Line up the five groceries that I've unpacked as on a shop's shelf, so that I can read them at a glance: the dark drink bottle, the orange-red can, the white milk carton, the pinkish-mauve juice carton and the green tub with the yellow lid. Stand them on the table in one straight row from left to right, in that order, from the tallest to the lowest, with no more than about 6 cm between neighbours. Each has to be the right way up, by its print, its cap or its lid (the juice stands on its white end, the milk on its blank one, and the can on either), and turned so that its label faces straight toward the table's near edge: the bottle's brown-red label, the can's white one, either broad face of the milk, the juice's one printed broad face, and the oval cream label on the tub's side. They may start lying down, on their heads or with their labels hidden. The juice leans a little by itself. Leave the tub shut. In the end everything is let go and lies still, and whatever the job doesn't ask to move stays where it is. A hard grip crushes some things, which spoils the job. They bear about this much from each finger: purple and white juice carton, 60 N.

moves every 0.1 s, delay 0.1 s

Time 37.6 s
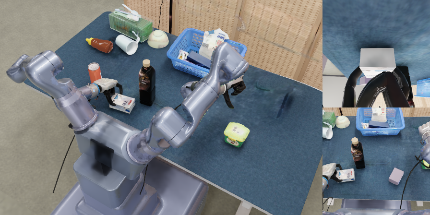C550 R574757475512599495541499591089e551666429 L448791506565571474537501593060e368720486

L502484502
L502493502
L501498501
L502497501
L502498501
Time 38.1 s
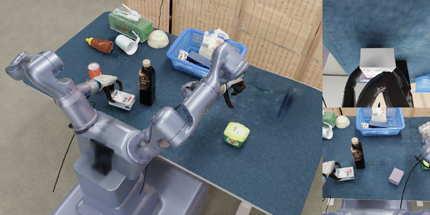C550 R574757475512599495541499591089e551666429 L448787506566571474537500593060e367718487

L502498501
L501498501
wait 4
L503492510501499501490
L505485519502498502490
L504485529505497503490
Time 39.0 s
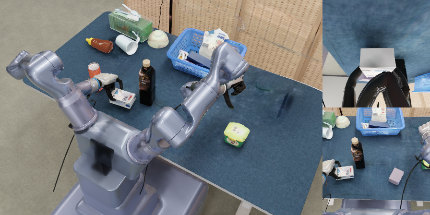C550 R574757475512599495541499591089e551666429 L449784510565572476535499594060e369717489

L501490534506497505490
L499492535506496506490
L501494536505496505490
L504498536505496504490
L506499537505496505490
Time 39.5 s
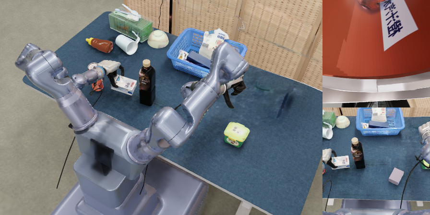C550 R574757475512599495541499591089e551666429 L450780527560579487530493595060e375715496

L504500522503498503490
L512501519
L519505522500498501490
L523504525
L529505516499499498490
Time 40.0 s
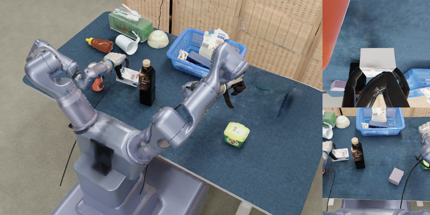C550 R574757475512599495541499591089e551666429 L459782540558581491526491596060e385715501

L533507511497500497490
L536507508496501496490
L522504505497500497490
L522504500497500497490
L528507498495500496490
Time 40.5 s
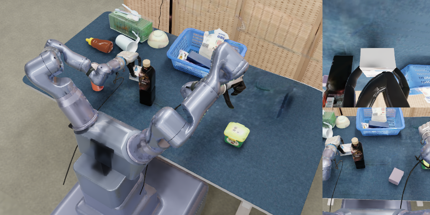C550 R574757475512599495541499591089e551666429 L471784543563577487526495596060e394716503

L533506496494501494490
L520504498496501496490
L514507498498500498490
L513510498498500498490
L513509497497501498490
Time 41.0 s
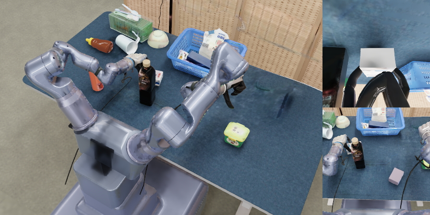C550 R574757475512599495541499591089e551666429 L482787542568571481527499596060e400718503

L506509499
L501510500
L499510499
L499509500
L498507500
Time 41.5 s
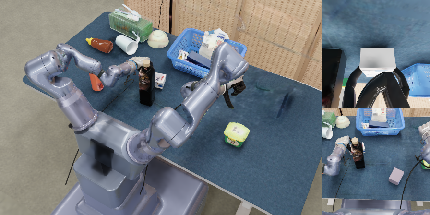C550 R574757475512599495541499591089e551666429 L484791542568570480528500596060e402720502

L499507500
L499508500
L498509499
L498506499
L498503500
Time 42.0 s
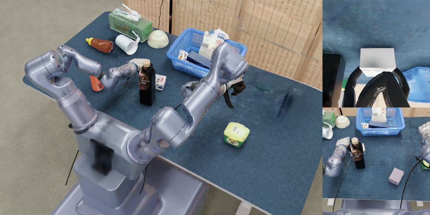C550 R574757475512599495541499591090e551666429 L484793542568570480528500596060e403722501

L498503500
L498503500
L498503500
L498502500
L499502500
L499502500
L499502500
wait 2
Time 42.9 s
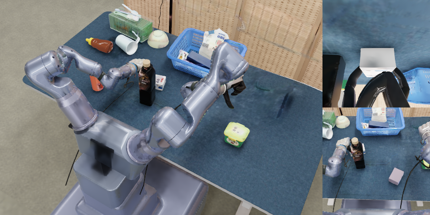C550 R574757475512599495541499591090e551667429 L484794542568570480528500596060e403722501

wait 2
R492504507501500502500 L499499500500500500536
R483508514502499505500 L499499500500500500536
R476511521503498508500 L499498500500500500524
R474512523503498509500 L499497500501500500507
R476511520503498508500 L499497501
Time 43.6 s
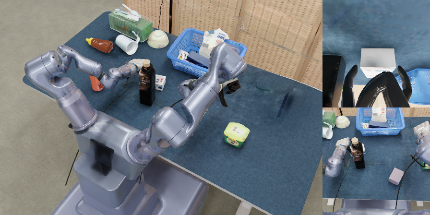C550 R567761482502600499540500592090e550669431 L483794542568571481527500596084e402721501

R476512520503498508500 L496493502
R475513522504498509500 L492489502
R474513522504498509500 L490487503
R475513521503498509500 L488481505
R474513522503498509500 L485475508
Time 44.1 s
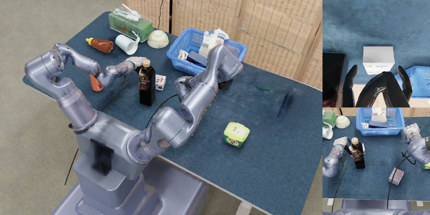C550 R553767494485599506537500593090e548674435 L479787543568571480528500596084e397717503

R474513521503498508500 L483472509
R474513521502498508500 L483471509500499499506
R474513522502498508500 L484469510500500499506
R474512522503498508500 L484468511501500499505
R472512522503498508500 L485471511501500499506
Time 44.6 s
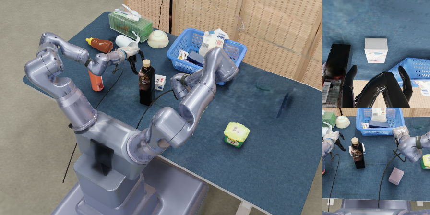C550 R542773505472596510535500594090e546680439 L471775547568571481527500596087e389707505

R473512522503498508500 L486475510500500500505
R473511522502498507500 L487477510
R473511522502498507500 L488482509
R472511523503498508500 L489487507
R472511522503498507500 L489490506
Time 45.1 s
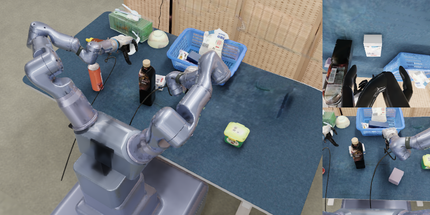C550 R529779516459590514532500595090e542688443 L463766551568571481527501596088e382697506

R472510522502499507500 L495493504
R471510522502498508500 L499497502
R472510522502498508500 L502498499
R475510519502498507500 L501498500
R478507515502499506500
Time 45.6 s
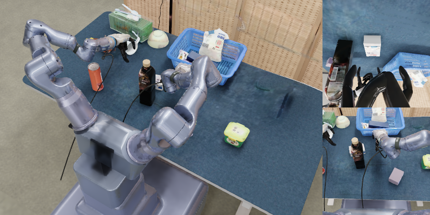C550 R516784527447583517531500595090e537695446 L462765552568571481527501596088e380695505

R482506512502499505500
R485505510502499505500
R490504507501499503500
R493504505501499502500
R493503505501499503500
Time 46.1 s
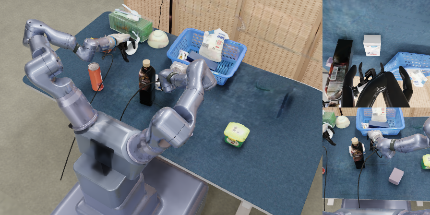C550 R510786532441578519529499596090e534700447 L462764552568571481527500596088e380695505

R493503504500499503500
R494503504500500503500
R494503504501500503500
R493503503
R496503502500499501500
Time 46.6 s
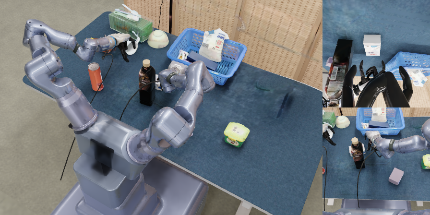C550 R507787534437575519529500596090e533702447 L462764552568571481527500596088e380695505

R497501501
hold
hold
hold
R492506505501500503500
R484512509502499507500
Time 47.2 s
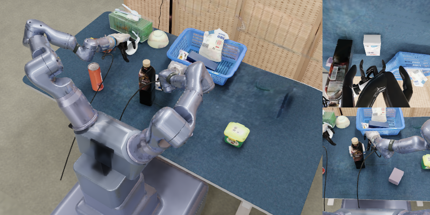C550 R506787536436574520529499596090e532704447 L462764552568571481527500596088e380695505

R482515506501499505500
R485515503
R487511502
R489509501
R494504501500499500460
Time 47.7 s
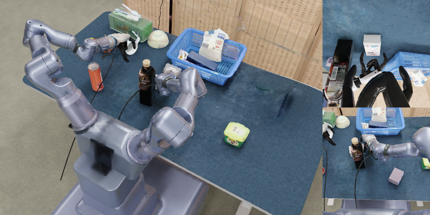C550 R499794538432571520528500596090e528710447 L462764552568571481527500596088e380695505

R497501501500499500460
R499499501501500500460
R499499501501500499460
R500500500500500499460
R500500500500500500460
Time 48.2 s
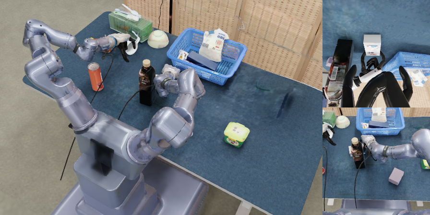C550 R498794538432571520528500596061e527711447 L462764552568571481527500596088e380695505

R500494501
R500489501
R501481502
R501476502
R500483502
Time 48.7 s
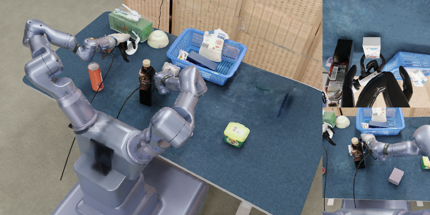C550 R498789537432571519527500596061e528708448 L462764552568571481527500596088e380695505

R501493502
hold
hold
R504493496500495494490
R508486493499491489490
R512483496500490486490
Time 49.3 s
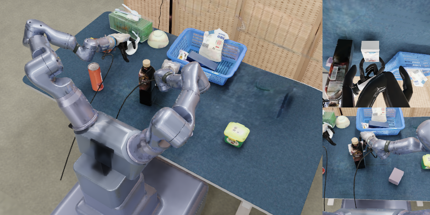C550 R500785536437576514521499598061e530702448 L462764552568571481527500596089e380695505

R513485499501490486490
R512488499502489485490
R513487500503489485490
R515487500504489485490
R516487500505490485490
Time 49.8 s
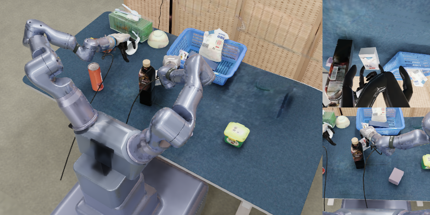C550 R506779535457590506500493600061e534694448 L462764552568571481527500596089e380695505

R518488499505490485490
R519489498506490485490
R520489496507491485490
R520490494507491485490
R519490491507491485490
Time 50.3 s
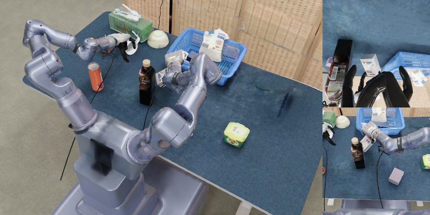C550 R514773533481598510479486597061e539691445 L462764552568571481527500596089e380695505

R519490488507491485490
R518492484507490486490
R518493481507490486490
R517494477507490486490
R514495474507490486490
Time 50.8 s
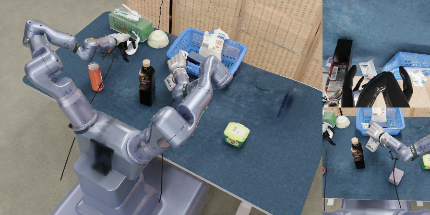C550 R522770524504598520457483589061e546690440 L462764552568571481527500596089e380695505

R513497471507490486490
R511497469507490486490
R509498466506490486490
R507499465506489487490
R505500479504494493490
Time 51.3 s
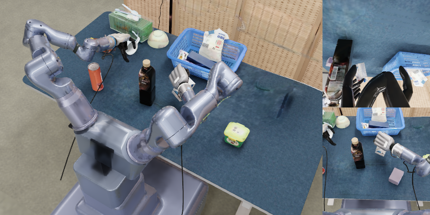C550 R526769507523591534436488576061e553692434 L462764552568571481527500596089e380695505

R504501478504494493490
R502500471506491489490
R501503477503494493490
R500502478504493493490
R501501472507490489490
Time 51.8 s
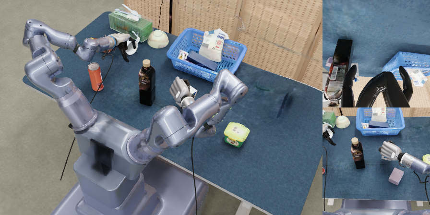C550 R527770496532584544426493567061e557696430 L462764552568571481527500596089e380695505

R501506467507489489490
R500504472508489490490e510518483
R499502483505493494490e507512487
R500507489504495496490
R500509491506495496490
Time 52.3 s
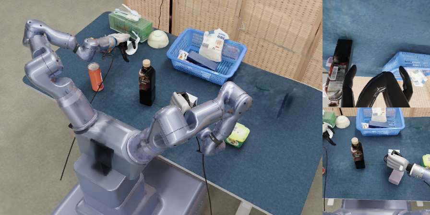C550 R527772484536573558415500553061e560702424 L462764552568571481527500596089e380695505

R500508492504496497490
R499507496
R500507500
R499508499
R500506500
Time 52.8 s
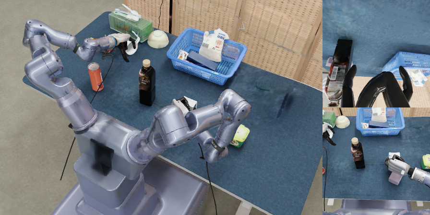C550 R527777482536570561414501550061e560708422 L462764552568571481527500596089e380695505

R500504500
R500504500
R500505500
R500506500
R500503500
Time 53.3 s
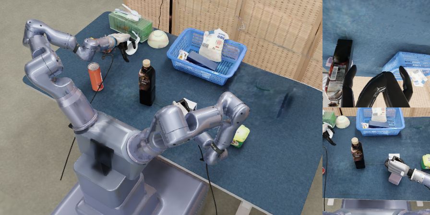C550 R527780482536570561413501550061e559710422 L462764552568571481527500596089e380695505

hold
hold
hold
R499500499500501501536 L490498497499496504500
R499499499500501501536 L479495495497493509500
